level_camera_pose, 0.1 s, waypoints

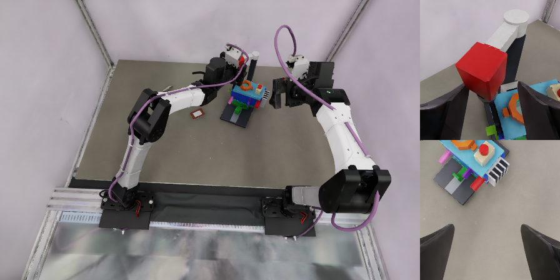R 279 628 532, -24 64 73, 96 3 29, 86. L 132 665 720, 62 9 78, 78 2 -62, 64. Camera 869, 1 87 49, 100 -2 0
R570657383476564573596503529086 L533666430562509578578502438064

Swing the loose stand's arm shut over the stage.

R570657383475563573595504530086 L536659425561503579579501439064
